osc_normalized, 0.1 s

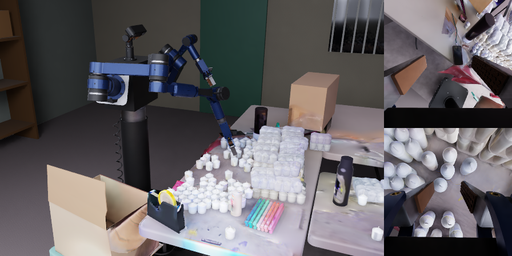R 548 -44 91, 34 15 -93, 41 -91 0, 48. L 273 485 298, 55 0 -83, 47 -83 31, 75. Camera 932 -1742 847, -32 88 -34, 94 34 0

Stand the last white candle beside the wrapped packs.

[0.021, -0.136, -0.007, 0.001, -0.003, 0.030, -0.30, 0.000, 0.000, 0.000, 0.000, 0.000, 0.000, -0.99]
